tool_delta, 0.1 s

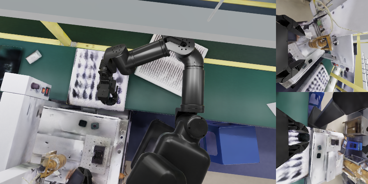R -152 1024 104, -3 83 -56, -100 1 6, 37. L -309 950 -244, -62 60 50, 62 -2 79, 94. Camera 1158, 0 99 15, 100 0 0

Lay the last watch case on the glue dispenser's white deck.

R517502495496500504489
